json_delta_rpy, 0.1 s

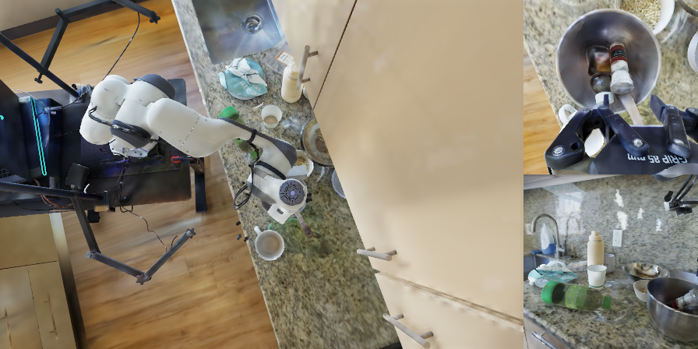R 615 -385 195, 8 3 -100, 100 -2 8, 63. Camera 505 -485 1372, 1 18 -98, 99 -12 -1

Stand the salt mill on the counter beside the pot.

{"arm": {"position": {"x": 0.5, "y": 0.3, "z": -11.2}, "rotation": {"roll": -0.1, "pitch": 1.1, "yaw": -0.5}}}
